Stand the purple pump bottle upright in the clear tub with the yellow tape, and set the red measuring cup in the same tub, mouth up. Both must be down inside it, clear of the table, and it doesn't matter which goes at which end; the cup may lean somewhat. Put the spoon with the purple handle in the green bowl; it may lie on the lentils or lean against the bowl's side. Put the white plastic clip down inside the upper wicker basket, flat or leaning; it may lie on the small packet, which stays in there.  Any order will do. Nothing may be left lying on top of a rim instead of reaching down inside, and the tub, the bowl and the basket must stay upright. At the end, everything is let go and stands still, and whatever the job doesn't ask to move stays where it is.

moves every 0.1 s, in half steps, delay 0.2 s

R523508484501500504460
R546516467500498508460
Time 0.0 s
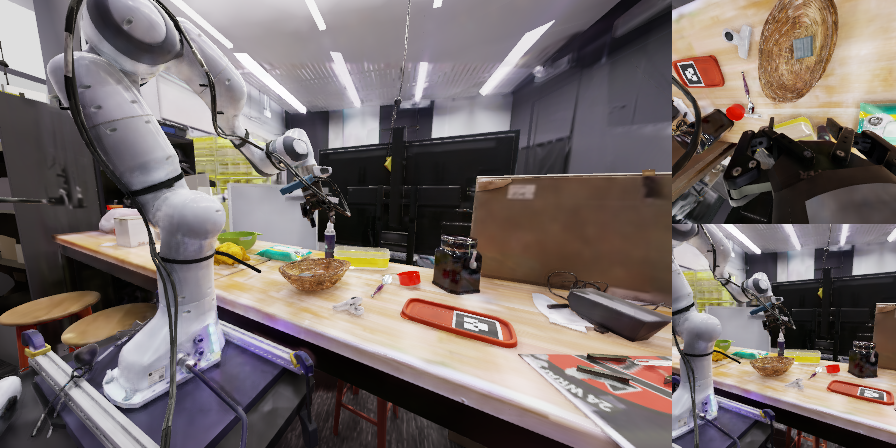C507 R489531451530595496423527558090e401431362

R556520462502498509460
R570524457501498511462
R576526457503496511473
R576524459503496511483
R582522460503496513493
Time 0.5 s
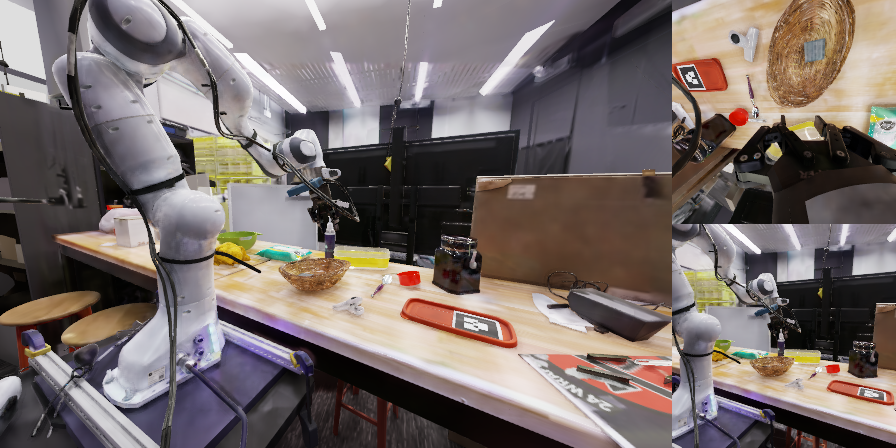C507 R496534445526596495422524558051e404431363

R584522459503496513500
R583520463503496513500
R585524461503496511500
R588526460503496511500
R585526461503496511500
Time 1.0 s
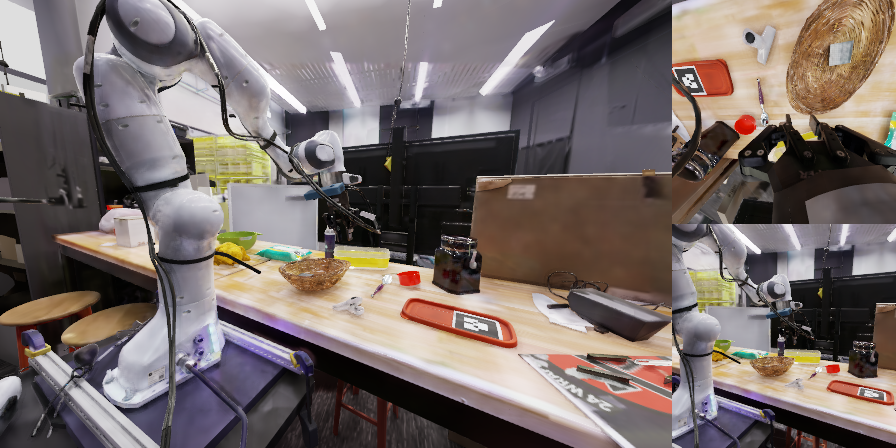C507 R509539435518598497420517557038e411430367

R585530461501496511500
R585534463501496511500
R582544467501496511500
R579550468501496511500
R562540480500496508500
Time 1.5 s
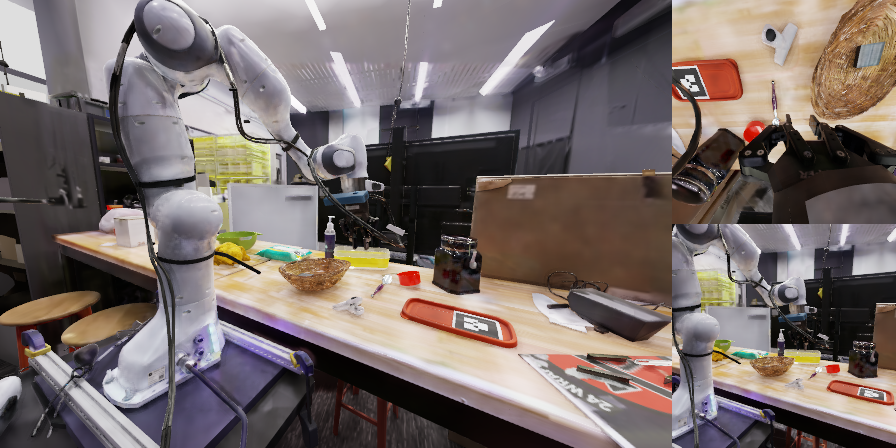C507 R522545425510600499418509557038e421430374

R554540484500496506500
R546536490500496506500
R542534491502496507500
R540530490503496505500
R536526491
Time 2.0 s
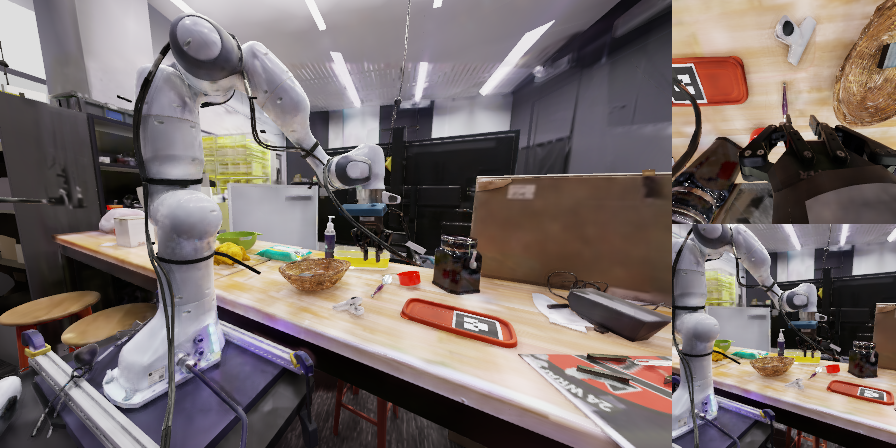C507 R529553421504600499417504556038e429432381

R531520494501498502500
R526518495
R524514496
R524514496502498501500
R524514496
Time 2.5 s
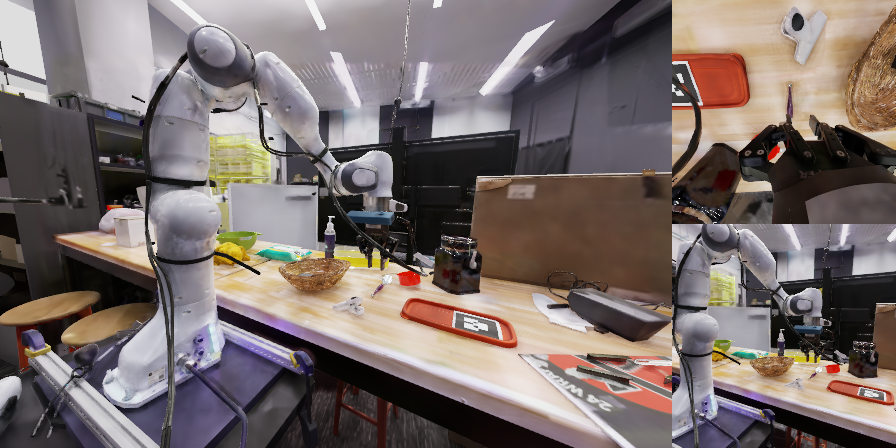C507 R532559420501600499417501555038e434434386

R523512498502498501500
R521506498
R519502499
R516498500
R516496500
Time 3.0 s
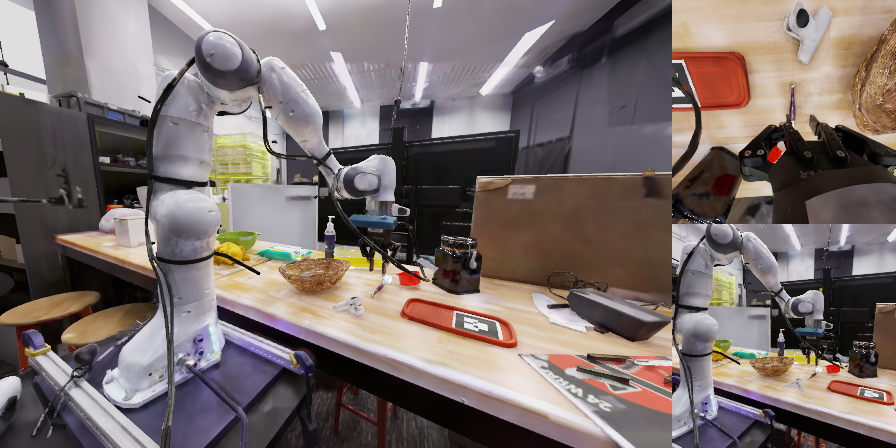C507 R533561419500600499416501555038e436434388

R514496502
R513498499
R508500500
R504500499
hold
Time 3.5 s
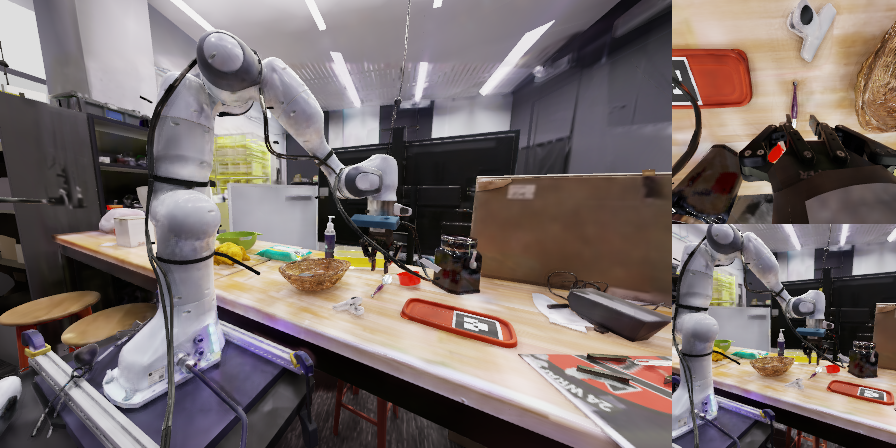C507 R535560419500600500416501554038e436435388

hold
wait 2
R499522502500498500500
R499542504500496500500
R499542502
R496550501
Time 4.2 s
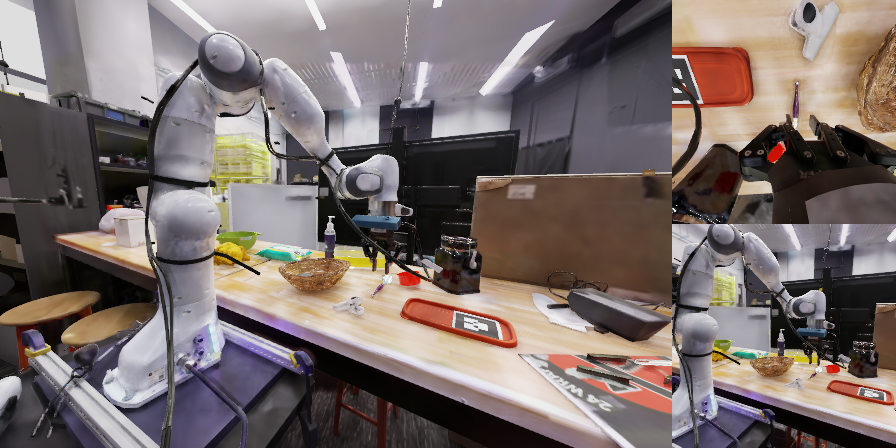C507 R536562419501600500416501554038e438435389

R495548503
R493544504502498501500
R493538504
R491528504
R491522504
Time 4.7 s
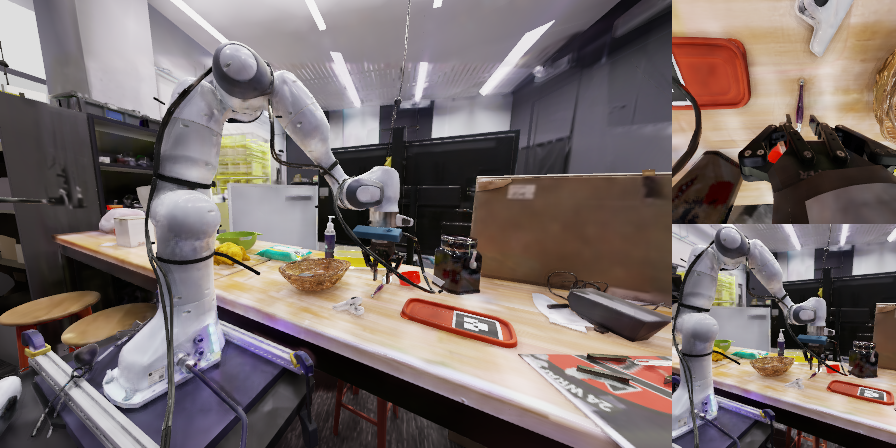C507 R537569419501600500415501553038e441437393

R489520503
R489520503
R489520503
R489518503
R489516503
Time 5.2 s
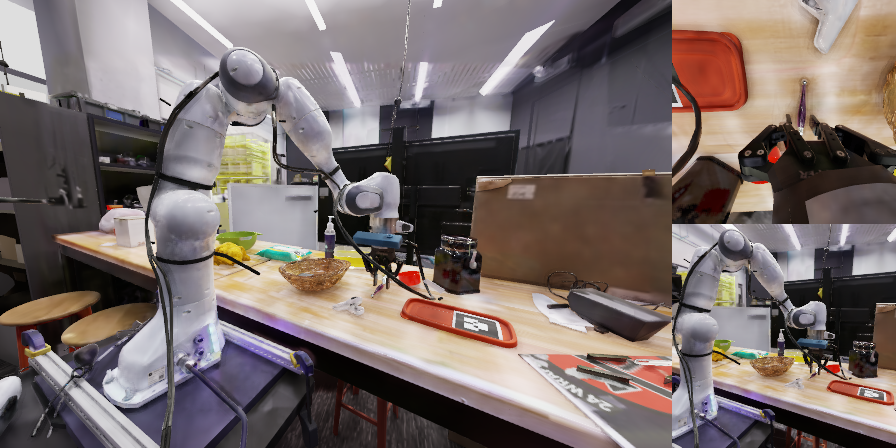C507 R537573419501600500415501553038e444439395

R489512503
R489508503
R489504503
R489502503
R489502503
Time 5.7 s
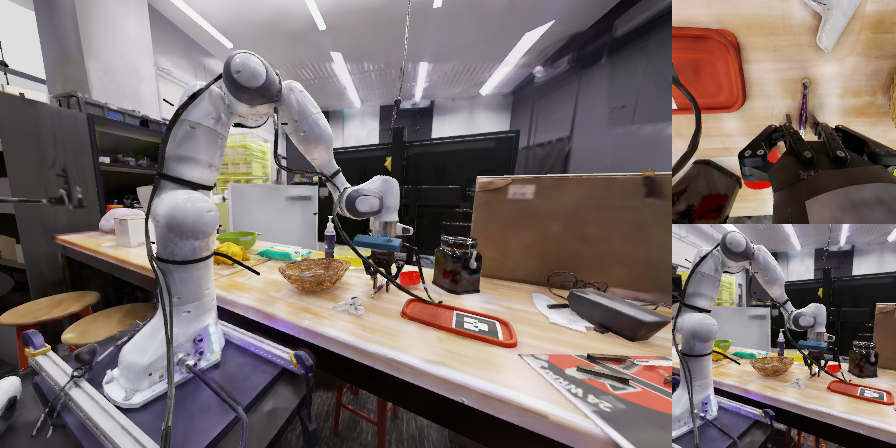C507 R537576419500600500415501553038e445440396

R491500502
R494496500500498500463
R496496501500498500463
R496496499500498500465
R496498499500500500476
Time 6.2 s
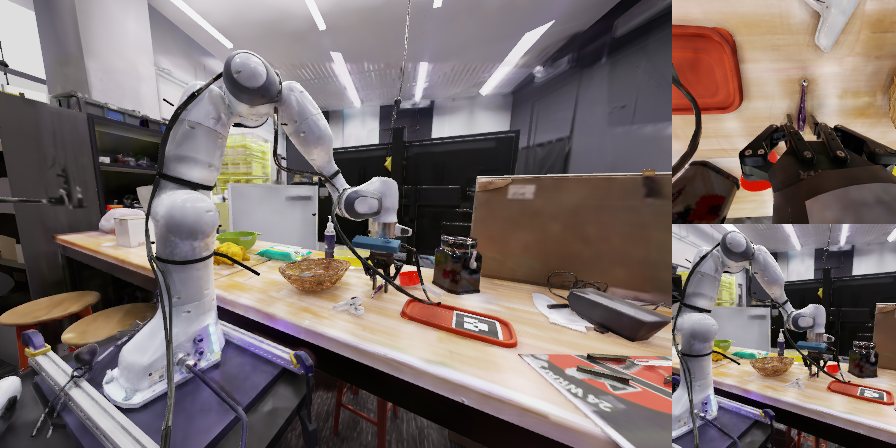C507 R536576420500600500415500552030e445440396

R496498499499500502485
R496498499499500502485
R496498499499500502485
R496498499
hold
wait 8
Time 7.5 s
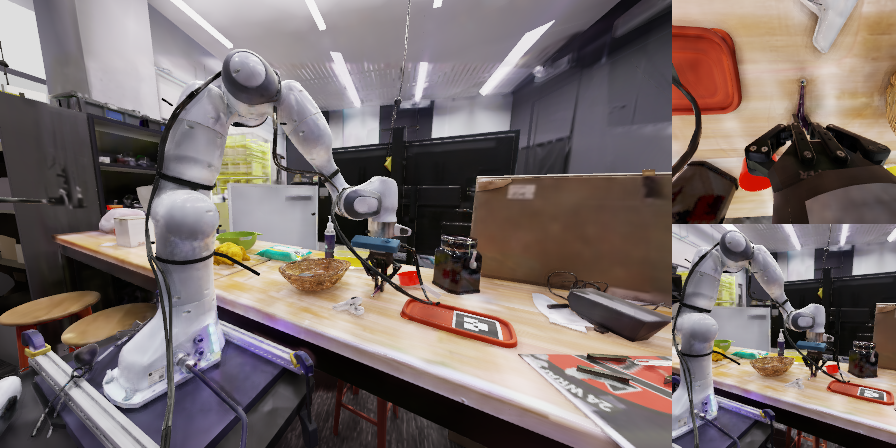C507 R535576420500600500415500552016e444439395

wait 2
R502472499
R502444501
R490404507496500501490
R475374516493502502490
R455380527493504502490
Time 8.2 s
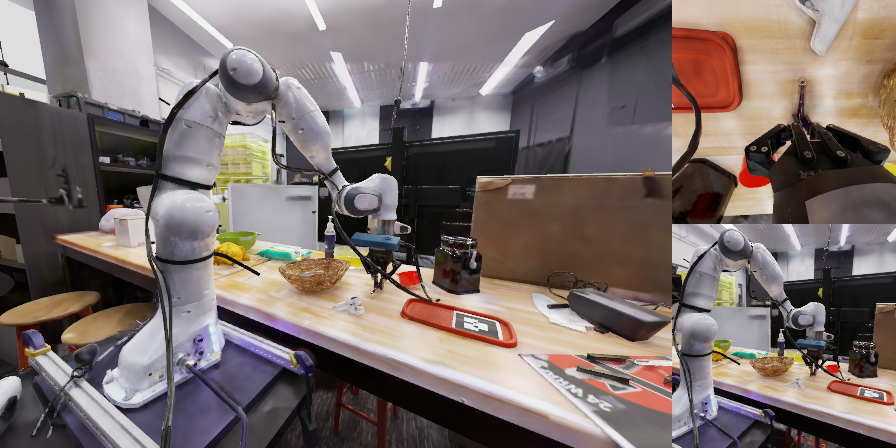C507 R535573420499600500414499551016e442438393

R440398537493504502490
R427432546493504502490
R418458548493504502490
R411482550496504501490
R409492552496504501490
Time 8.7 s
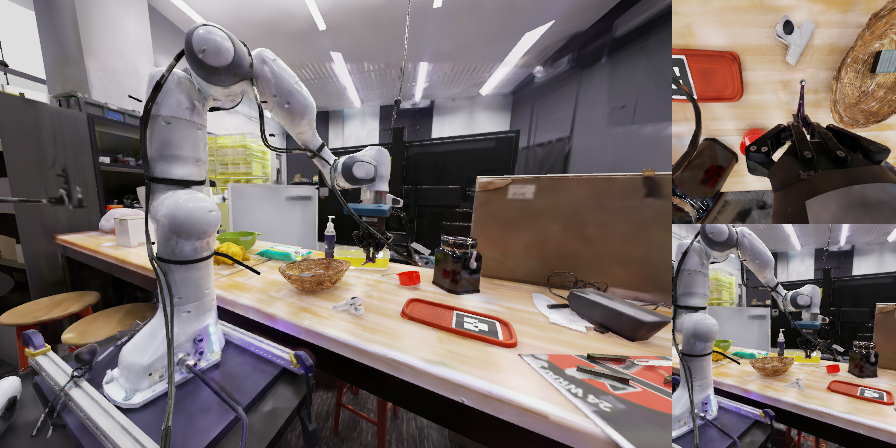C507 R527553424497600496414499551016e431433384

R408496549496504501490
R408496549496504501490
R408496549496504501490
R409496550496504501490
R409496550496504501490
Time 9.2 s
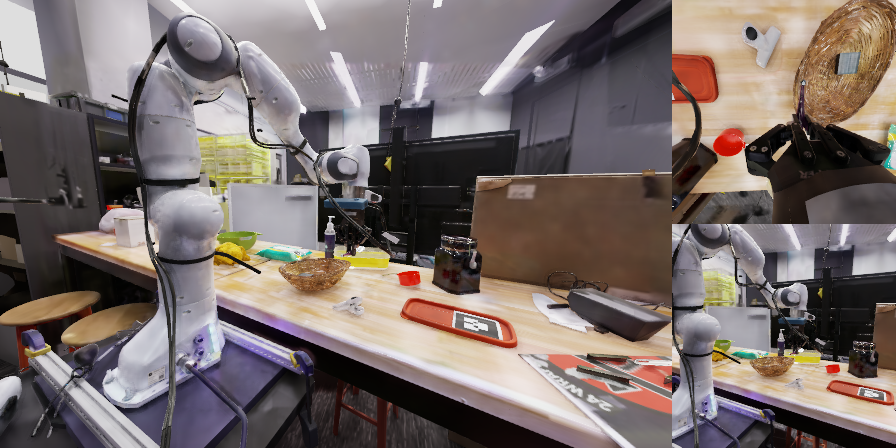C507 R509550434495600492414500551016e423431380

R409496550496504501490
R410496548496504501490
R410496548496504501490
R409496550496504501490
R411496550495504503490
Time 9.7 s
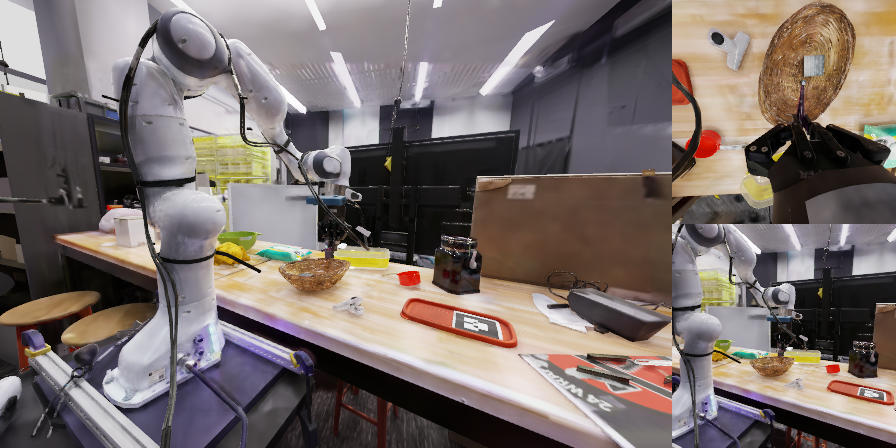C507 R495549442494599490414500552016e419430377

R408496553
R408498555497504503490
R407498557499504504490
R405498559498504506490
R405498559498506506490
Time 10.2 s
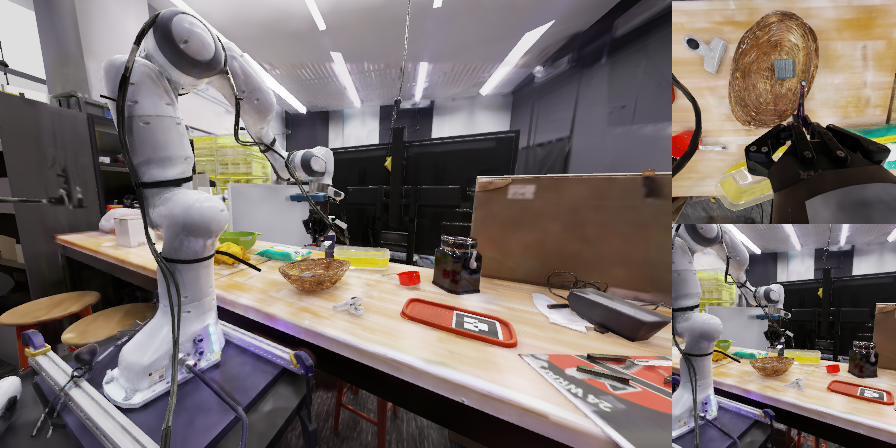C507 R480547451494599486414502551016e415430376

R407498559498506506490
R406496561498506506490
R408494564498506506490
R409492566498506506490
R410492569496504507490
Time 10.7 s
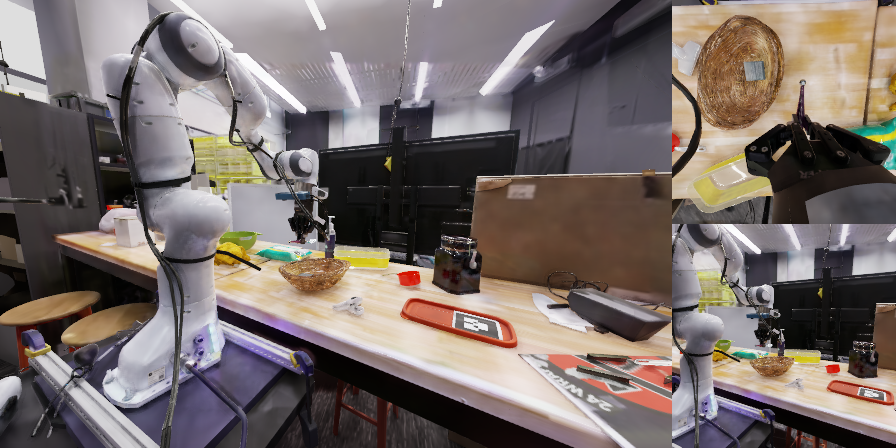C507 R464547460492598484414502551016e413430377

R410494570496504507490
R411498573496506507490
R413500575496506507490
R412502577493506509490
R412504577493506509490
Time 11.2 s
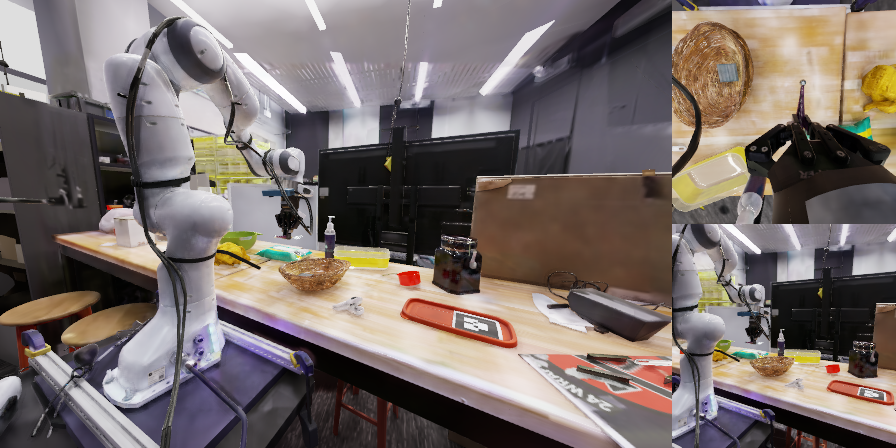C507 R449544469492598482414502551016e412430379

R412504579493506509490
R411504581493506509490
R411504581493506509490
R411504581493506509490
R411504583493506509490
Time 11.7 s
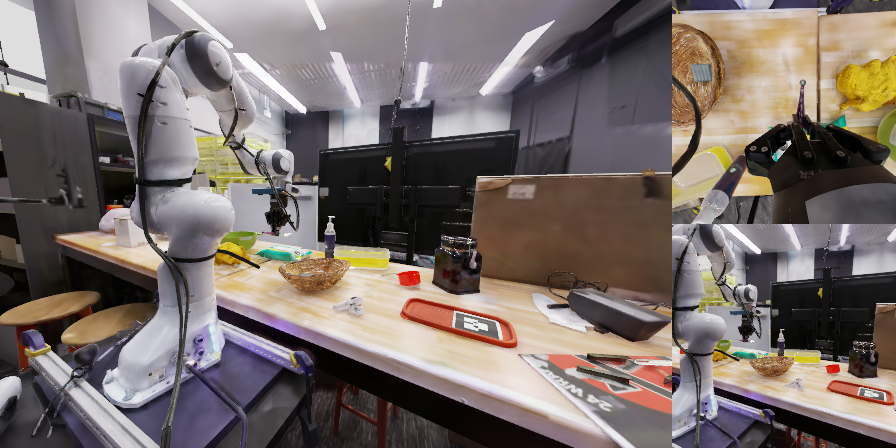C507 R433542480490597480414502551016e413430386

R411504581492506508490
R411504583492506508490
R410506585491504510490
R411506583491504510490
R410508585491506510490
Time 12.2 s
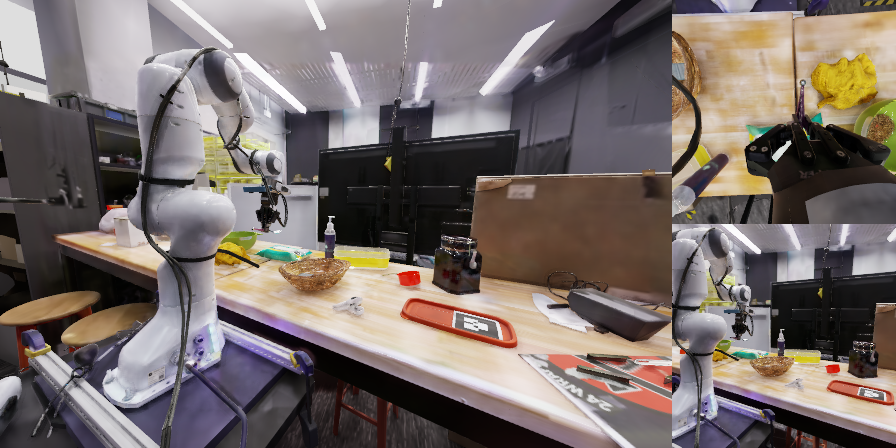C507 R419541491488597478414502552016e414432395

R408508584492506508490
R408508584492506508490
R406508584492506508490
R406508584492506508490
R408510584492506508490
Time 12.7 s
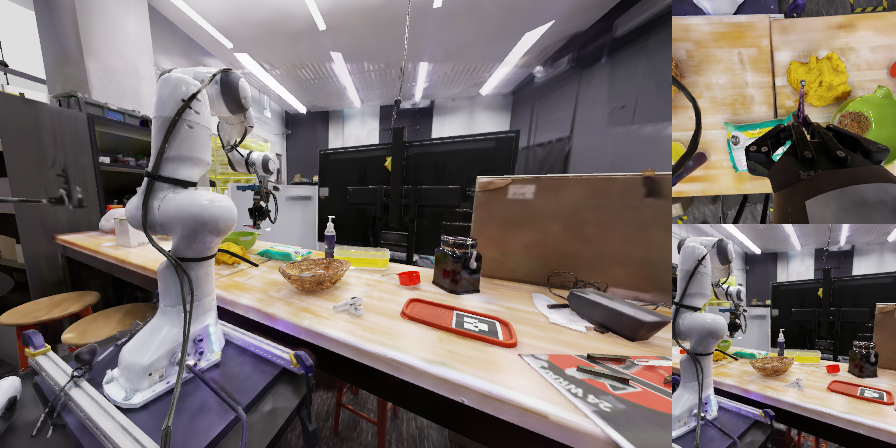C507 R405539503486596475414501552016e414436406

R406510584492506508490
R406512584492506508490
R406512584490506507490
R406514584490504507490
R406516586490504507490
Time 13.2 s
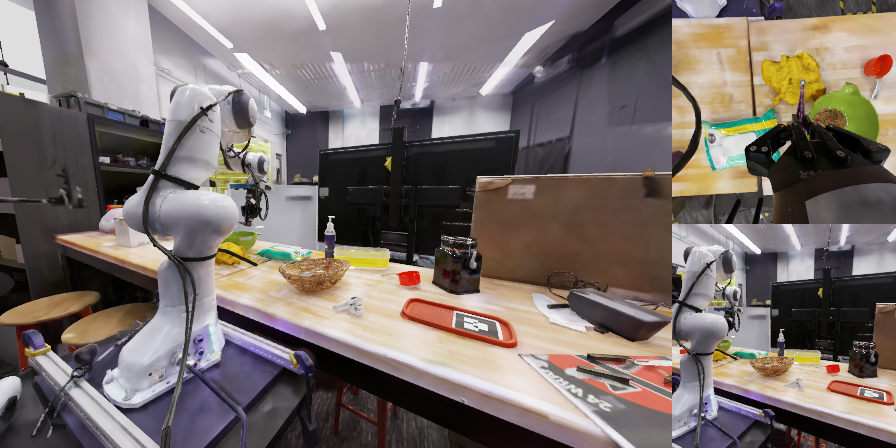C507 R392538513484595473415501552016e414441416

R408520584492504506490
R430522566493504504490
R438526560493504502490
R444526553493504502490
R446526552494504500490
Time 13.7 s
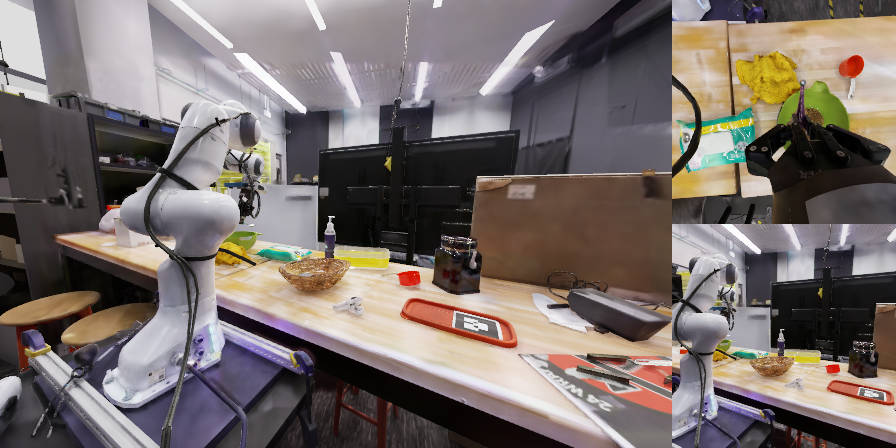C507 R379537524481594471415499552016e412449428

R450526546494504500490
R453530541494504500490
R459532534494502500490
R464532532494502498490
R465532528494502498490
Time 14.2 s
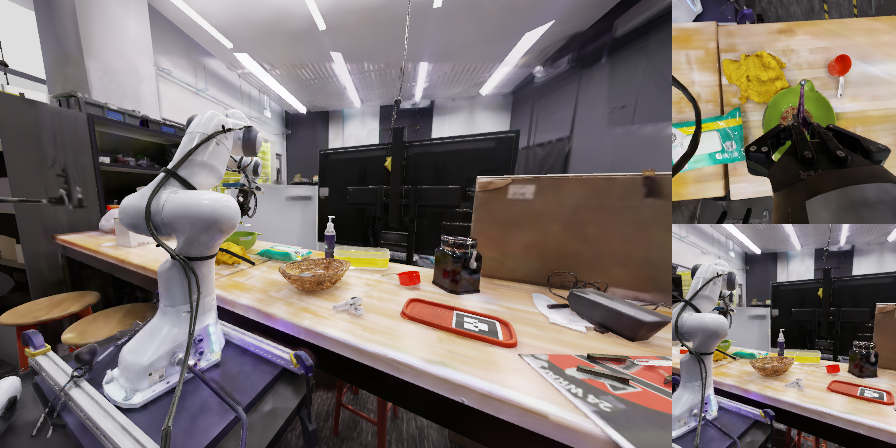C507 R373537530479593469415499553016e411455435

R465532528
R466532526
R466532524
R472530519
R475528516
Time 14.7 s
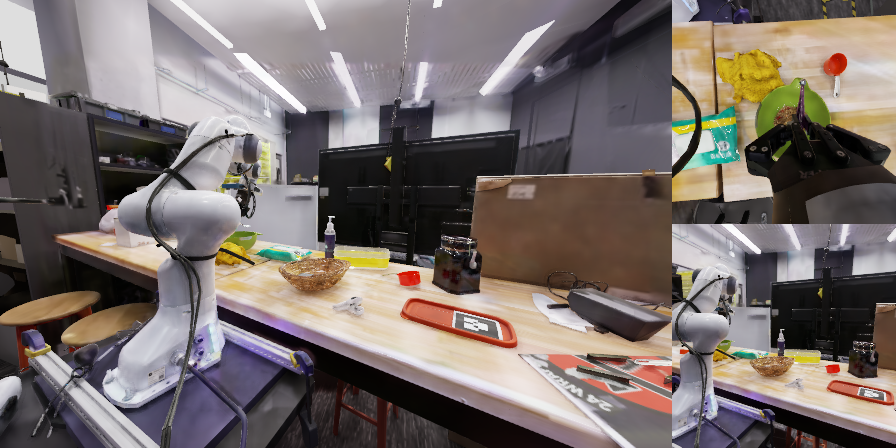C507 R370538533479592468415499553016e409459438

R480526513
R480526511
R481526509
R481528509
R483526508
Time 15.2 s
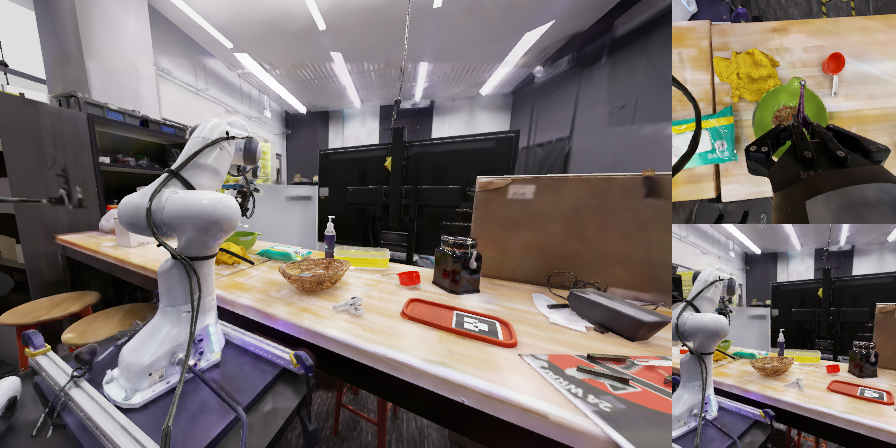C507 R369538534479592468415499553016e409461440

R490518507
R496508505
R503500503
R506494502
R504494499
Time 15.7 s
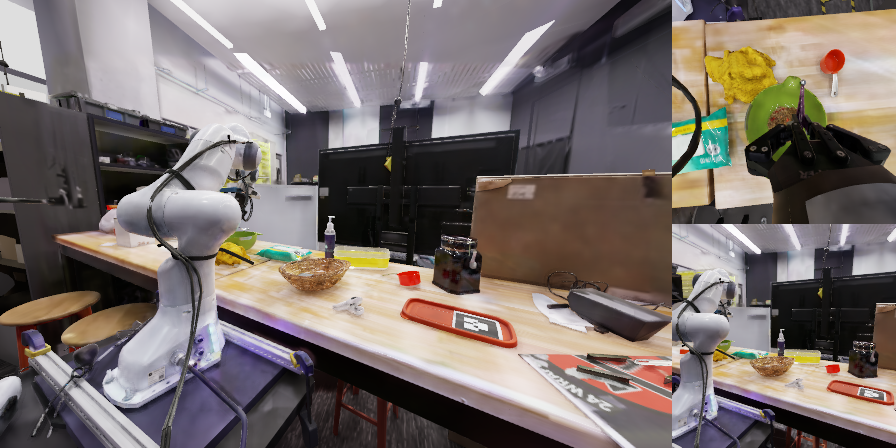C507 R366542535479592467416500554016e407464442

R503496497
R499498496
R499500496
R499500496
R501498496
R501498496
R501498496
R501498496
R501498496
R501498496
R501500496
R501500496
R501500496
hold
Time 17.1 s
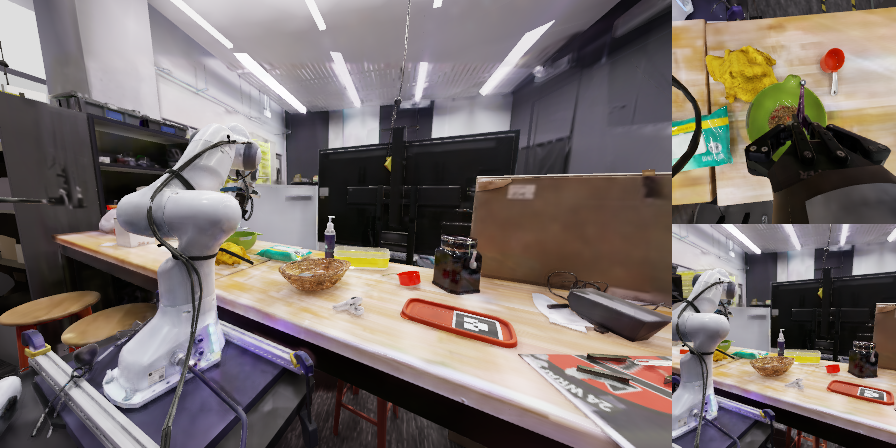C507 R367542535480592467416501554016e407464442

hold
hold
hold
hold
hold
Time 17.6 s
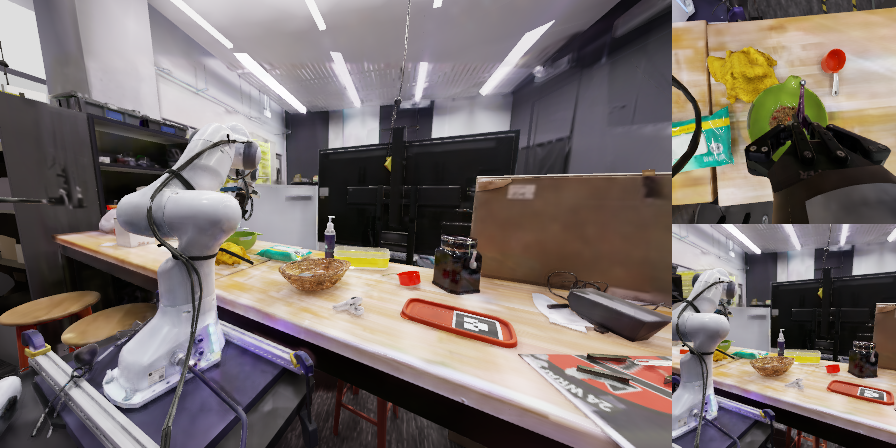C507 R367542535480592467416501554016e407463442

R504512485
R511524468
R512548466
R510560472
R507554483
R502550492
R498544499
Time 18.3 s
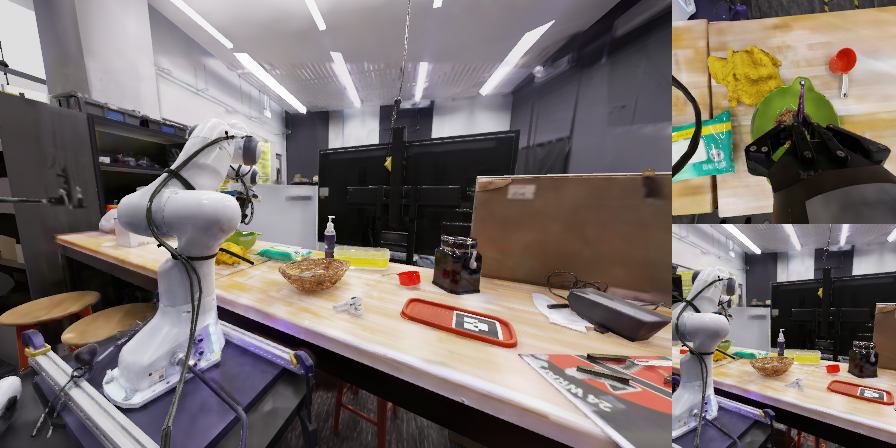C507 R369548530480592466416502554016e409460439

R497538503
R494534507
R495526509
R495522511
R494522513
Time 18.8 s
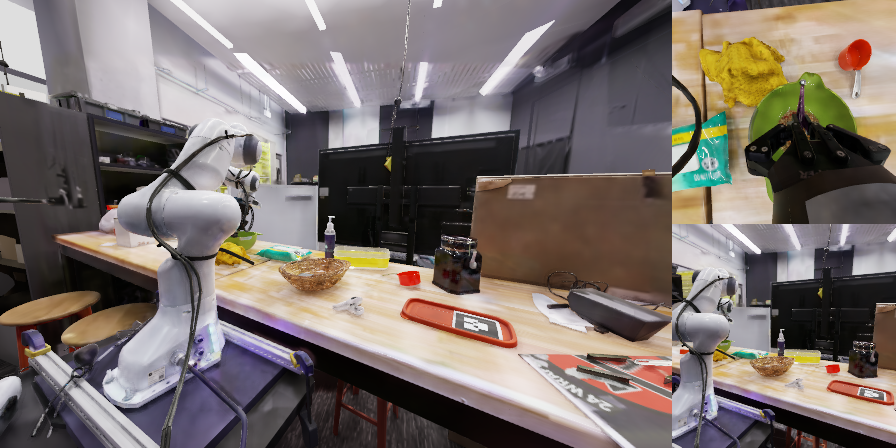C507 R369555528481592465416502554016e409460439

R494524513
R492526512
R492524514
R492522514
R491518516
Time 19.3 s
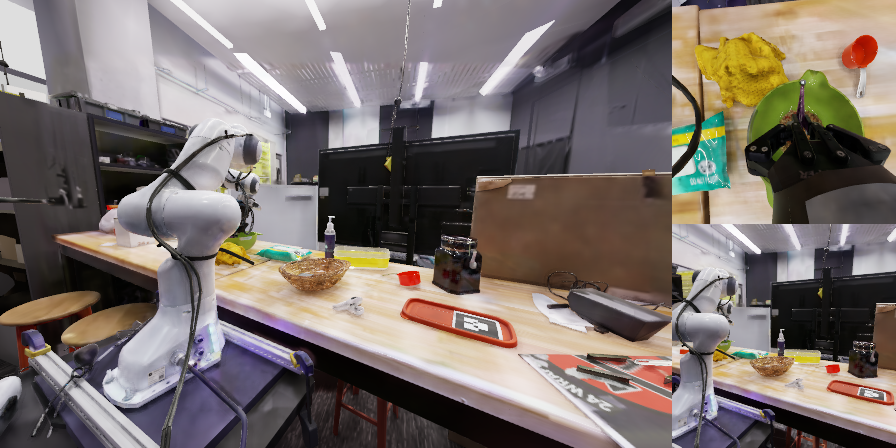C507 R370558527481592466416502554016e409460439

R491516516
R491514518503500503517
R491512518503500503517
R491512518503500503517
R491512518503500503509
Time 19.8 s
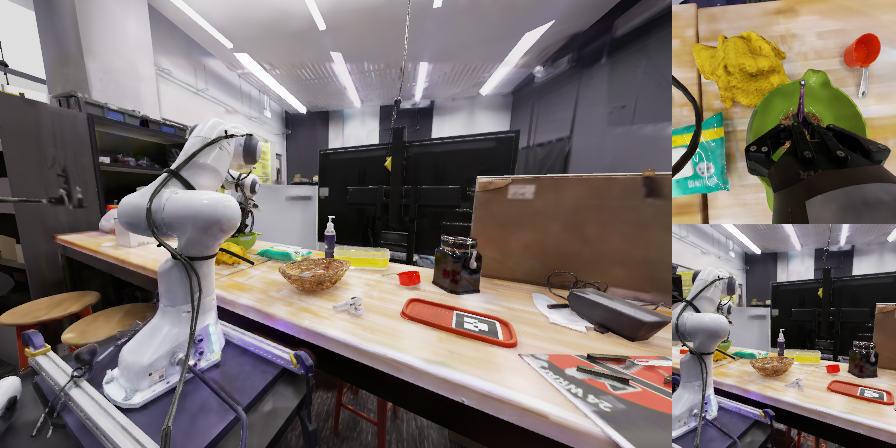C507 R370559527481592466416502554020e409460439

R491510516
R492508512
R493502510
R493498509
R495496505
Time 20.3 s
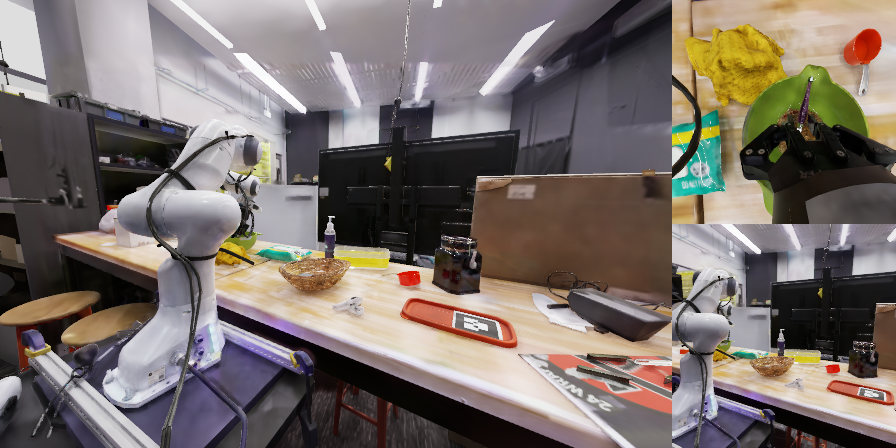C507 R369561528480592467416501554033e409461440

R498496501
hold
hold
R501500496
R501500496
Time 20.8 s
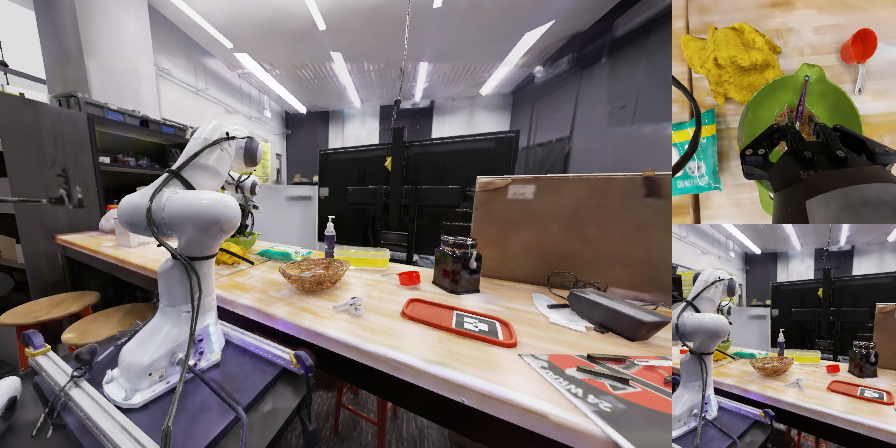C507 R368561530479592467416500554033e409462440

R501500496
R503498497
R503498497
R501498496
R501498496
R501498496
R501498496
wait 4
R500472500
R500444500
R505414495501510498500
R511394491501520496500
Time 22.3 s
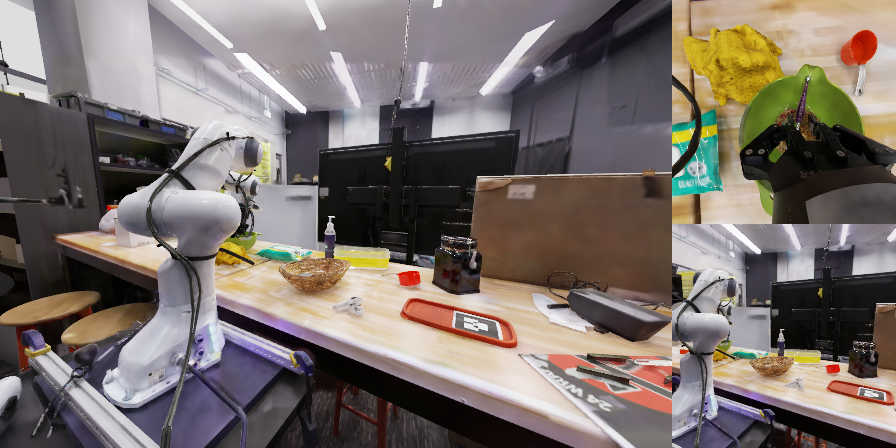C507 R368559529479592466415500553033e409460439

R529404469500530494522
R545424450500536492522
R561456430500534492519
R570480413500532492509
R575494411503530490500
